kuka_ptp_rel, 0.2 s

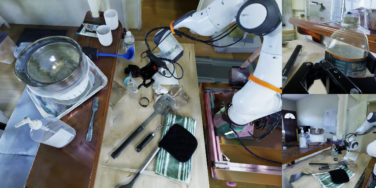R joints -73 34 35 -126 78 106 24, 555 -107 144, 63 78 -1, 78 -62 3, 62. Camera 475 308 862, 4 -45 -89, -100 -9 0

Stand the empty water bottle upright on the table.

PTP_REL {A1 0.08, A2 0.75, A3 -0.15, A4 0.29, A5 -0.41, A6 0.32, A7 -0.20}
GRIP(22.3)
